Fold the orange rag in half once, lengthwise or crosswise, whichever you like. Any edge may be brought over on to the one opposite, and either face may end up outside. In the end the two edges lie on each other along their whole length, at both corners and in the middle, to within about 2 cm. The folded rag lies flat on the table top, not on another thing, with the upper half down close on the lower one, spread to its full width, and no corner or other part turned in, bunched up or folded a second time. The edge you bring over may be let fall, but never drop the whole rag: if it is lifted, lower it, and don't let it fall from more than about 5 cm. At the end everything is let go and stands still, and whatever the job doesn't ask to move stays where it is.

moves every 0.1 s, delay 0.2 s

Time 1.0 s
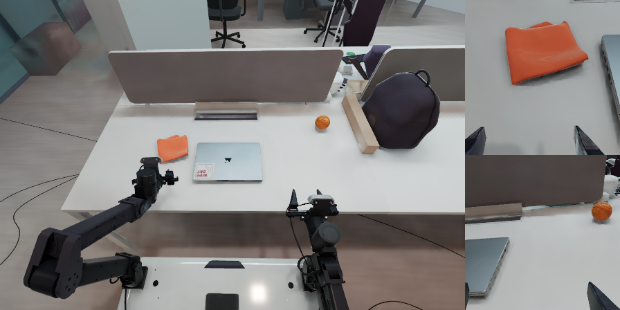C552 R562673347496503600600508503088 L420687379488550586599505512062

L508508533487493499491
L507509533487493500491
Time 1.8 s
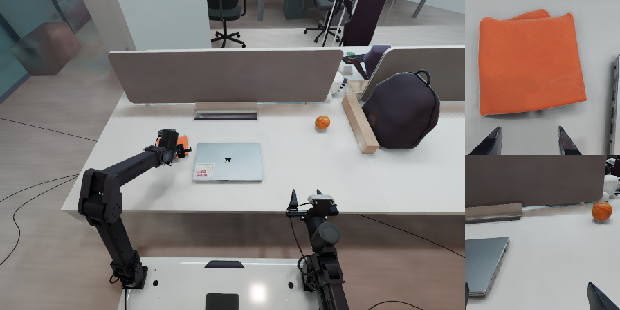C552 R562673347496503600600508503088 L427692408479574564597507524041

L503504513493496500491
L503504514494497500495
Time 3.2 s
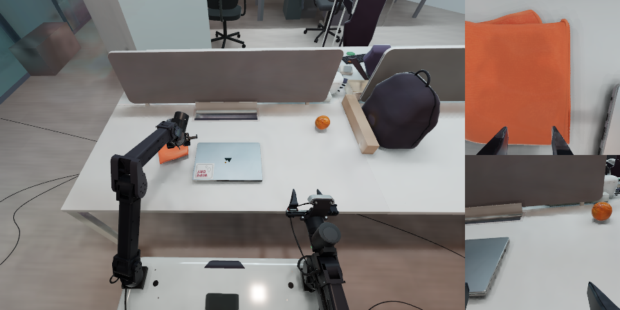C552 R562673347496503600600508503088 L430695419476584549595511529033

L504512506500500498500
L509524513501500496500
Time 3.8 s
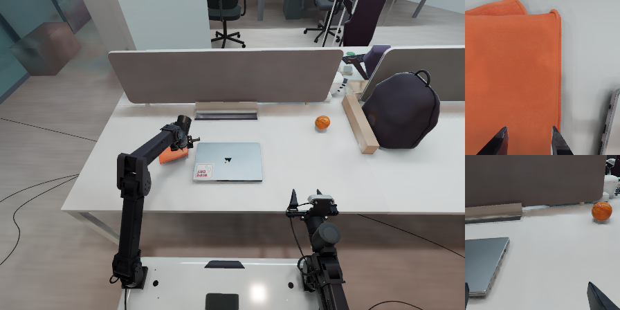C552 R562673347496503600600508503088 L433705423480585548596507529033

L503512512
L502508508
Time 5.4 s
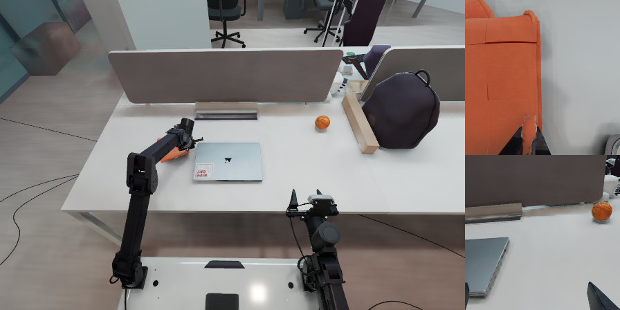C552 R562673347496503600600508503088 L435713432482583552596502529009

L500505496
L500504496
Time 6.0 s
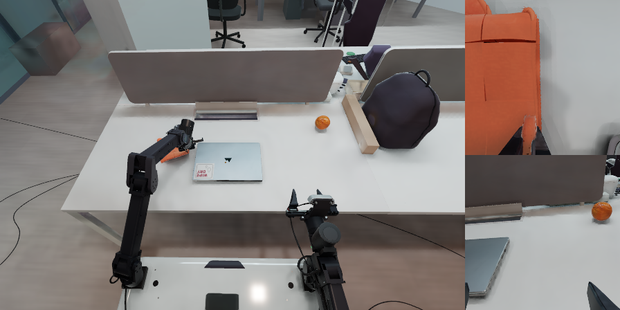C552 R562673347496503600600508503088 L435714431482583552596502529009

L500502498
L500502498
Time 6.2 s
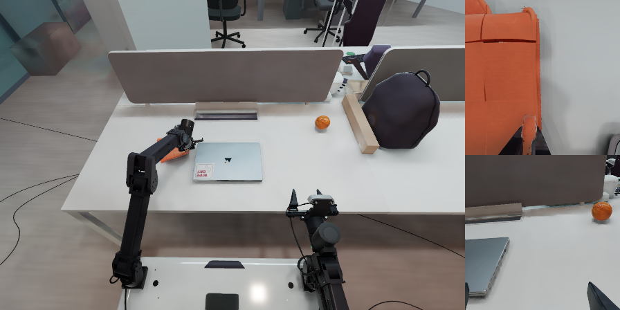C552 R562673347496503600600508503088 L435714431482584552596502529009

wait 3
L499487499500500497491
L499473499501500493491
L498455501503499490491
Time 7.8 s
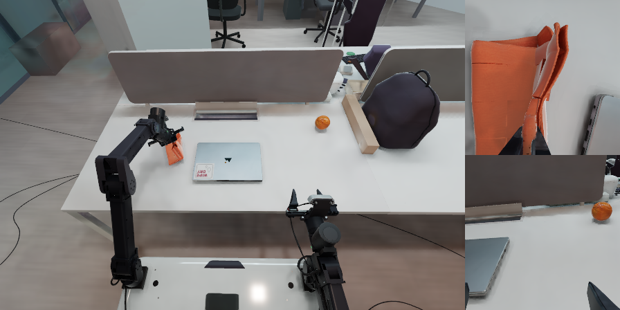C552 R562673347496503600600508503088 L420696422507587549591475532009

L476494510512500495491
L471494511512499495491
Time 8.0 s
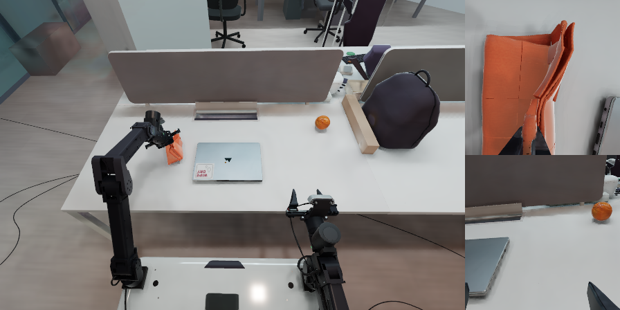C552 R562673347496503600600508503088 L418698421512586550590470531009

L471492511513500494491
L477489512513501496491
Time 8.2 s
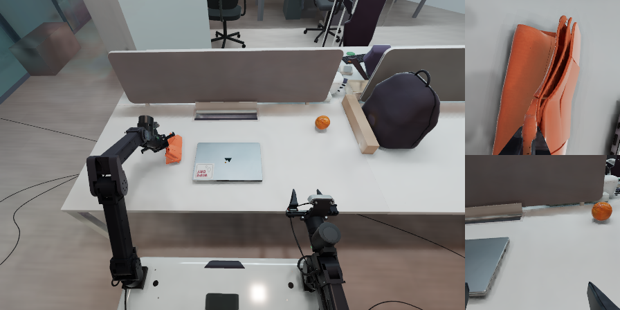C552 R562673347496503600600508503088 L413701420513585550589468533009

L478490513513500497491
L481490513513500498491
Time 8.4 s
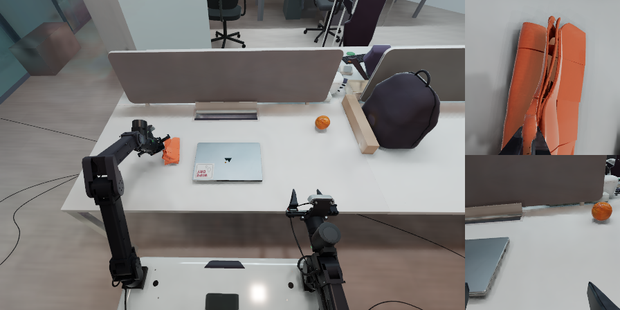C552 R562673347496503600600508503088 L408704418517584552587462532009

L483491513512500498491
L481492512510500500491
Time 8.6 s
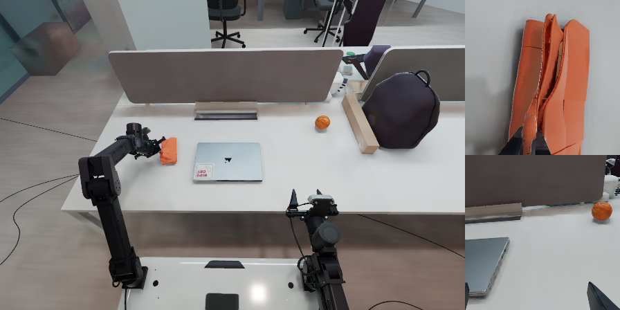C552 R562673347496503600600508503088 L405706418521581554585457531009

L485490512509499502491
L488493512508499502491
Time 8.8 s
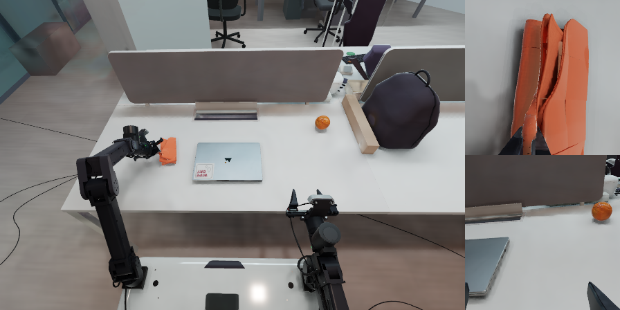C552 R562673347496503600600508503088 L403707418524579556583454530009

L490495512508499501491
L488496512508499501491
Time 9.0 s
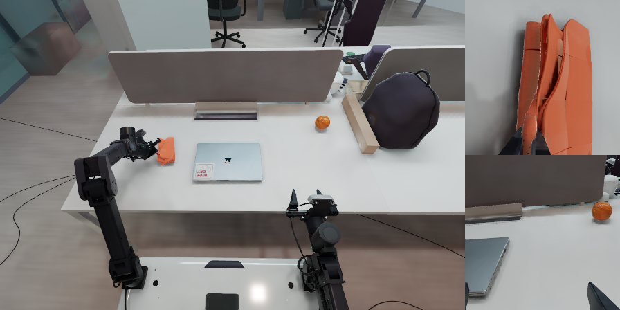C552 R562673347496503600600508503088 L402707418525578557583452529009

L488497511507499502491
L487498510506498502491
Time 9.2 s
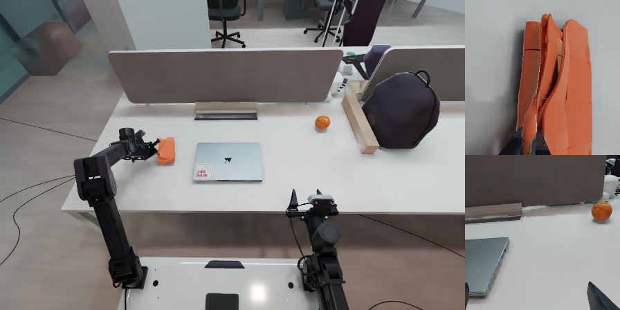C552 R562673347496503600600508503088 L401708418528576558582449528009

L487499510506498502491
L487500510506498503491
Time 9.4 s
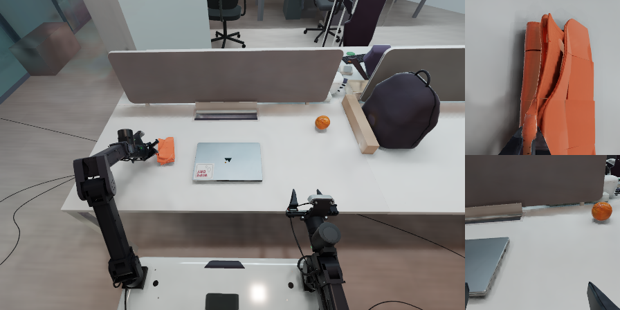C552 R562673347496503600600508503088 L400708418529575559581448527009

L489499510505497504491
L490497510504497505491
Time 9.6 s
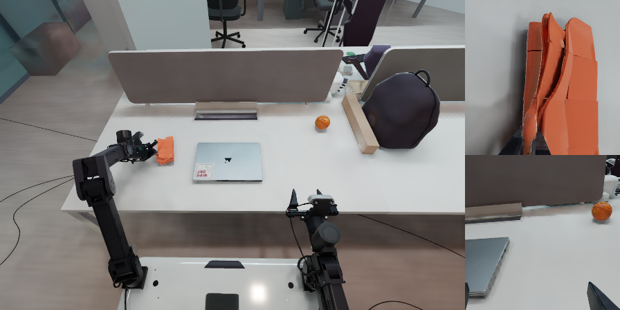C552 R562673347496503600600508503088 L400709418531574560580446526009

L491497510504497505491
L491497509504497505491
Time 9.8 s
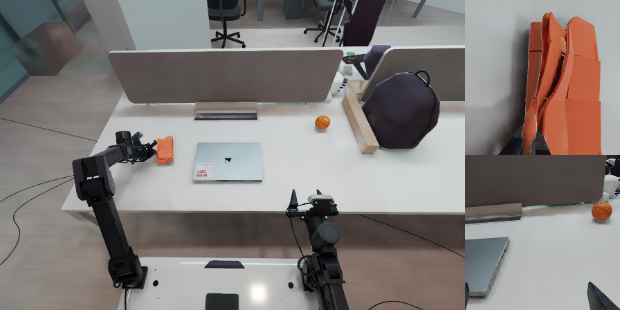C552 R562673347496503600600508503088 L400709418531574560580445526009

L491496509504498505491
L491496509504498505491
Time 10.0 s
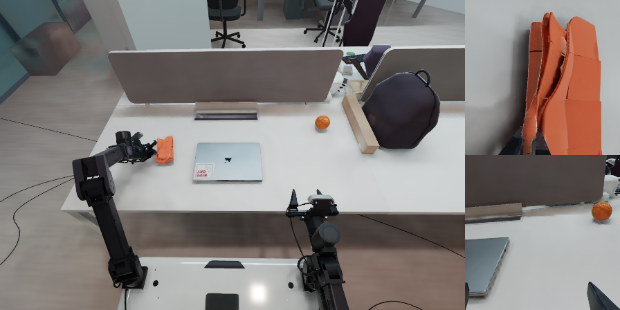C552 R562673347496503600600508503088 L400709418531574560580445526009

L492496508503498505491
L493497506503498504491
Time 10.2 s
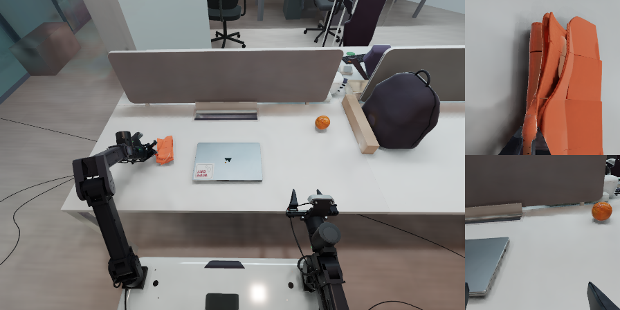C552 R562673347496503600600508503088 L399709418530574561580446526009

L496497504502499502491
L499498502
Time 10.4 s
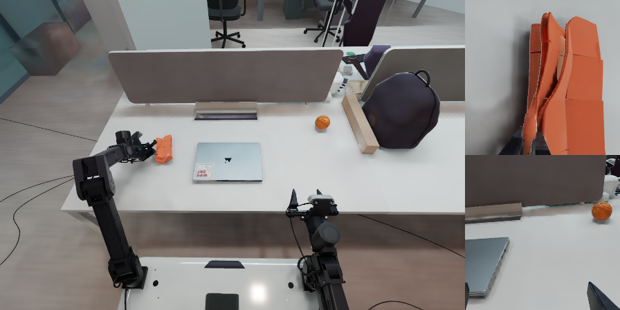C552 R562673347496503600600508503088 L397709419527574562581448527009

L501498501
L501498501
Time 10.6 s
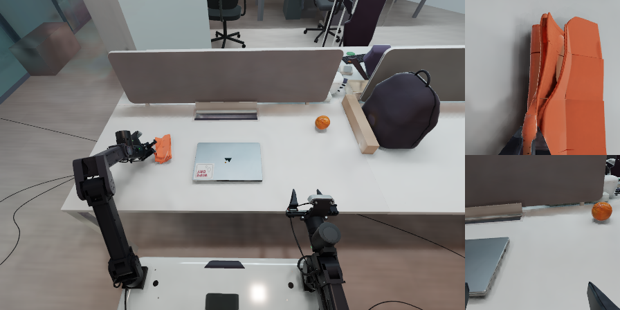C552 R562673347496503600600508503088 L397709420526574563581449527009

L501498501
L501498501
L501498501
L501498501
L501498501
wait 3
L499502500500500502515
L498505500499500504515
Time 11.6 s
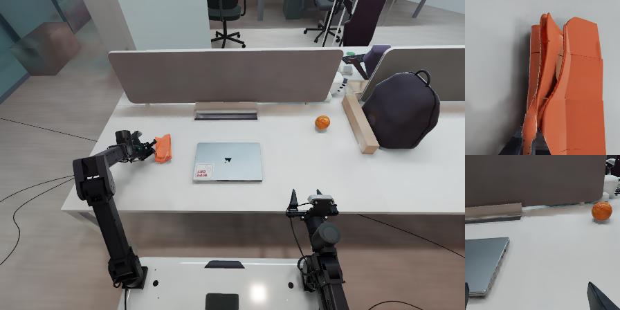C552 R562673347496503600600508503088 L397709420526573563582449527009

L501508500497500510522
L506508501496501515513
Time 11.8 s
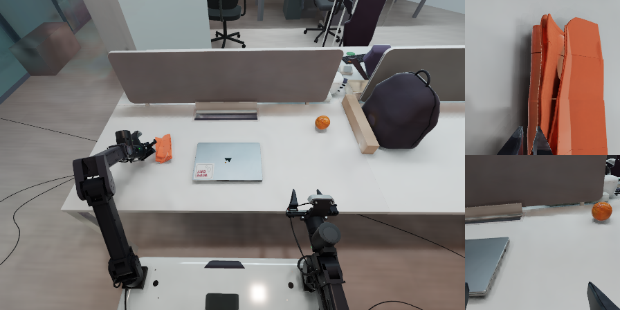C552 R562673347496503600600508503088 L396710420524574563582450527016

L509508501496502517509
L507509501495501518500
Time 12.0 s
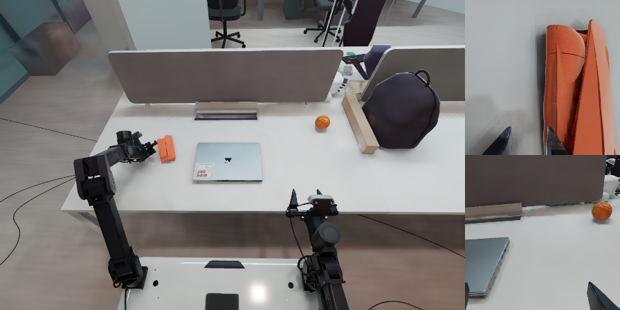C552 R562673347496503600600508503088 L396711420518577561585457529030

L502507500496500514500
L499504499497500511500
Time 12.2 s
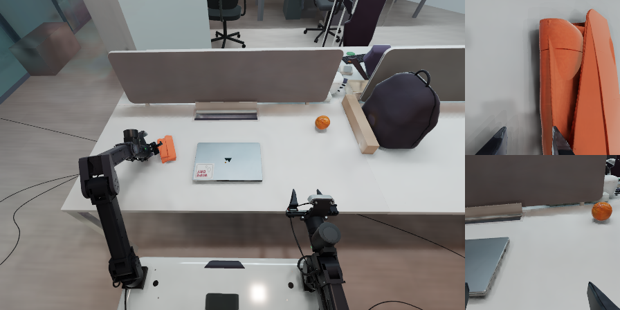C552 R562673347496503600600508503088 L398713420511580559590467529035

L498488497498500505500
L498475496
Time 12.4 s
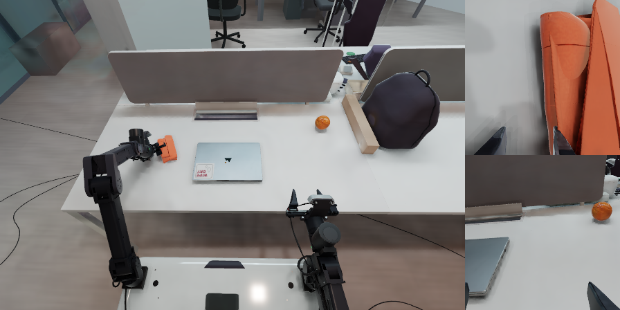C552 R562673347496503600600508503088 L398714420502583556593477529035

L505457487501501498500
L509445479503501496500
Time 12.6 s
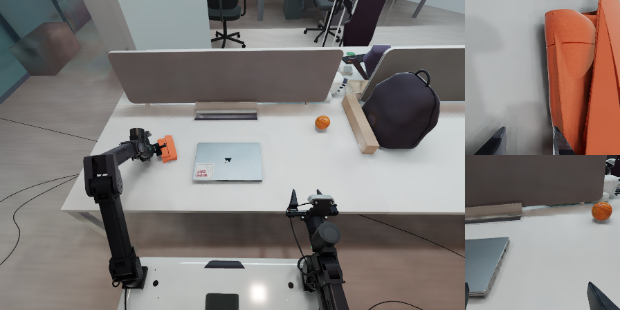C552 R562673347496503600600508503088 L397713419501584555593480530035

L512447467502501495500
L515456459501500493500
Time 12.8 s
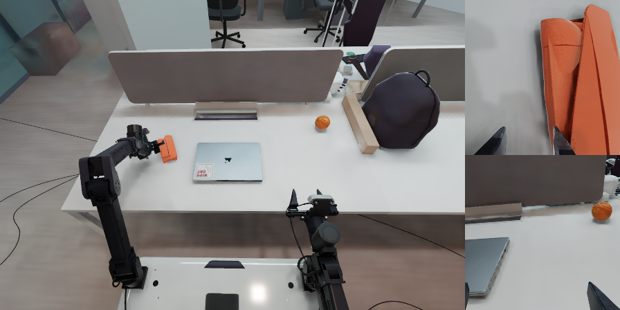C552 R562673347496503600600508503088 L398702416501583556593479529035

L510476471500500495500
L506490488500500497500
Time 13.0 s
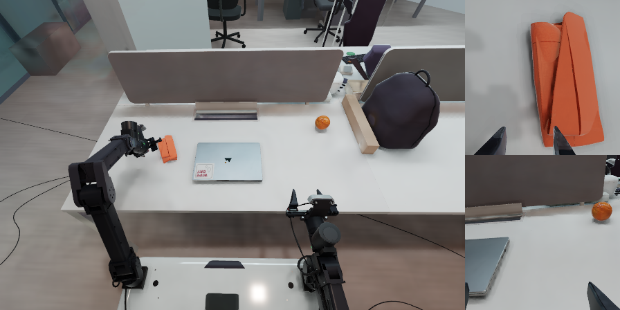C552 R562673347496503600600508503088 L400693409504582557593476529035

L503499497
L503499498
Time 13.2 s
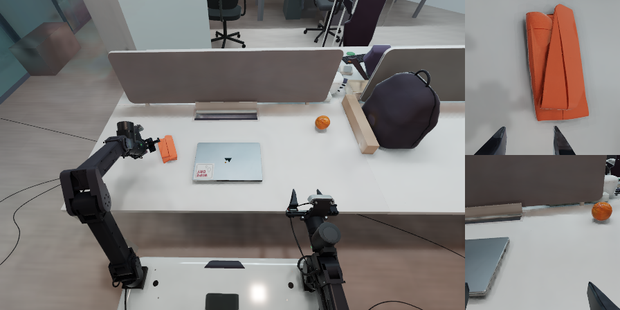C552 R562673347496503600600508503088 L401691406505582557592474529035

L503498499
L503498499
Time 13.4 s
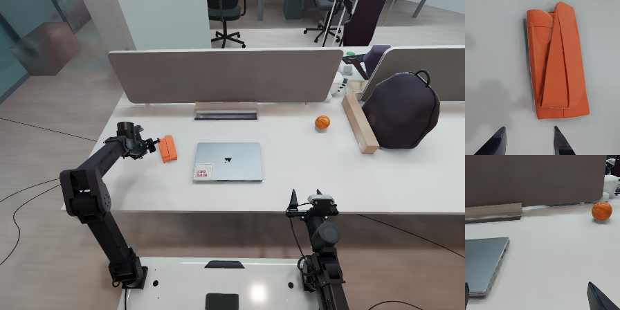C552 R562673347496503600600508503088 L401691406505582557592474529035

L502499499
L502498499
L501499500
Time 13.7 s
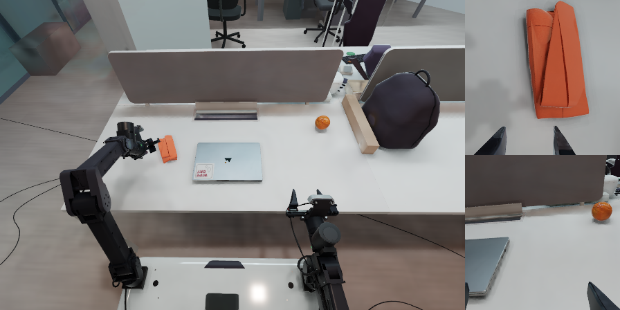C552 R562673347496503600600508503088 L401691406505582557592474529035

L501499500
hold
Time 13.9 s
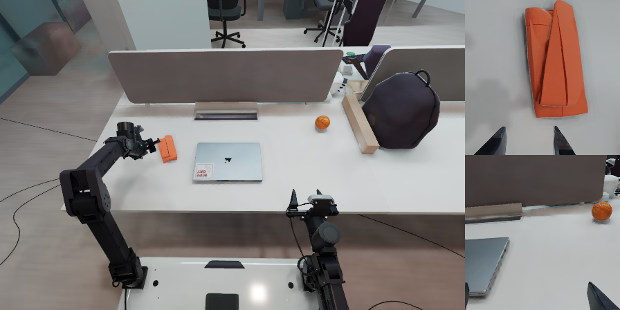C552 R562673347496503600600508503088 L401691406506582557592473529035

hold
hold
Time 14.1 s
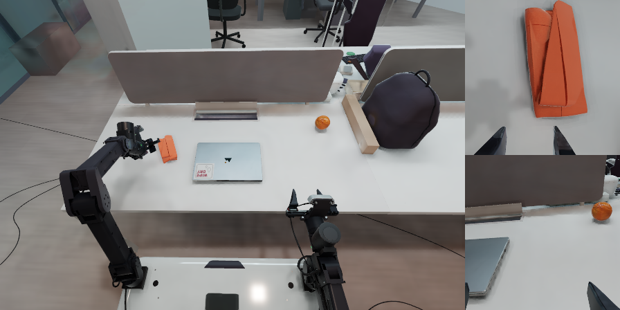C552 R562673347496503600600508503088 L401691406506582557592473529035

hold
hold
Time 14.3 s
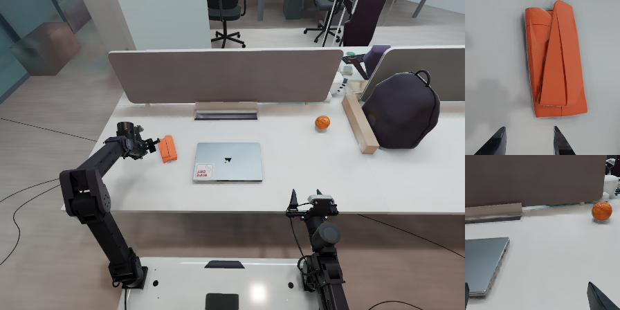C552 R562673347496503600600508503088 L401691406506582557592473529035

hold
hold
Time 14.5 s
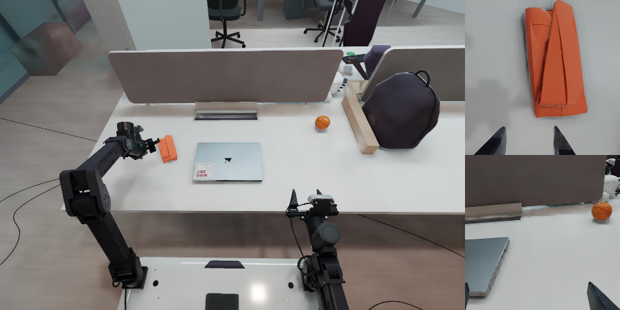C552 R562673347496503600600508503088 L401691406506582557592473529035

hold
hold
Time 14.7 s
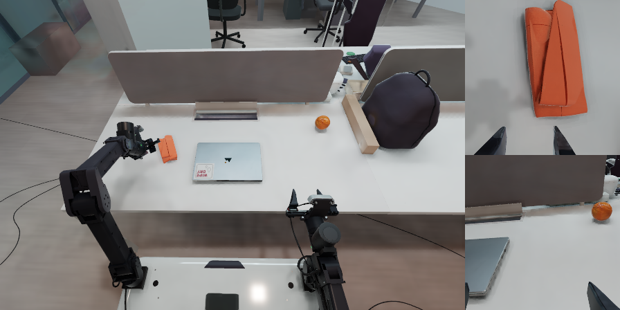C552 R562673347496503600600508503088 L401691406506582557592473529035

hold
hold
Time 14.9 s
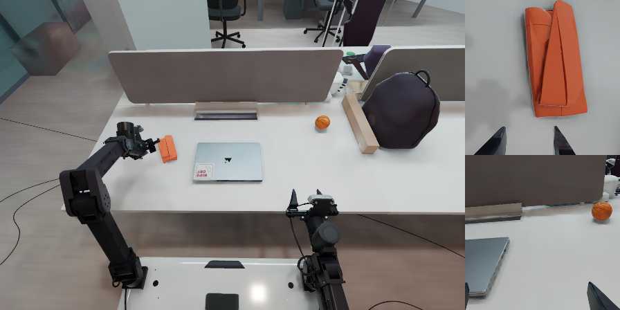C552 R562673347496503600600508503088 L401691406506582557592473529035

hold
hold
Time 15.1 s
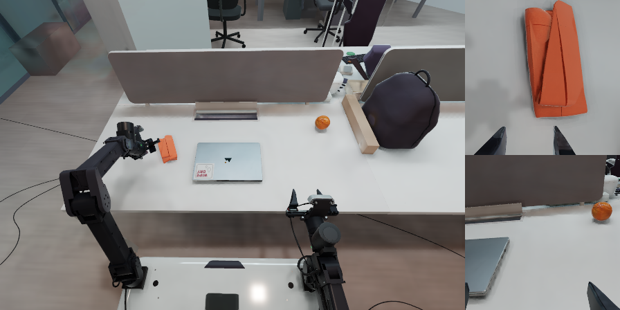C552 R562673347496503600600508503088 L401691406506582557592473529035

done
